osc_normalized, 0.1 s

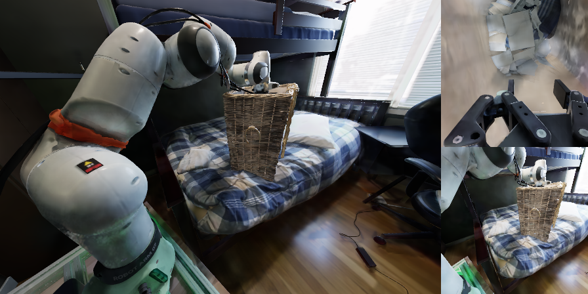R 794 36 298, 14 1 -99, -7 100 0, 58. Camera 24 -305 550, 65 60 -46, 64 -76 -9

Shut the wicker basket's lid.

[-0.007, -0.003, 0.034, -0.001, -0.007, -0.002, -0.30]
